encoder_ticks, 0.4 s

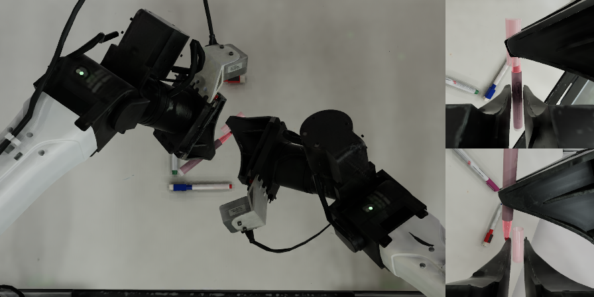R joints 35 82 42 6 -32 -96, 301 -28 148, 28 84 -47, 37 36 86, 12. L joints -35 107 87 -50 32 2, 277 12 145, -3 -62 -79, -67 -57 47, 10. Camera 163 -14 736, 18 0 -98, 1 -100 0
2445,2984,2521,2115,1684,959,12,1653,3263,3043,1482,2407,2072,10

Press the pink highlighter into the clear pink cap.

2463,2975,2507,2112,1667,984,0,1656,3261,3041,1531,2416,2072,0
